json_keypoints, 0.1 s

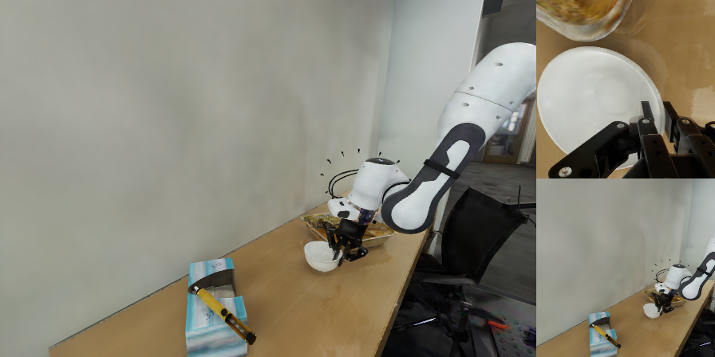R 553 9 53, 26 -4 -97, -95 15 -26, 17. Camera 380 676 475, 54 -81 -23, -83 -56 1
{"arm": {"points": [521.8, 14.4, 168.8, 570.3, 6.2, 57.8, 534.9, 11.9, 48.1]}}

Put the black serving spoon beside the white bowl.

{"arm": {"points": [522.4, 13.4, 169.9, 585.4, 2.8, 63.2, 523.2, 12.9, 45.5]}}
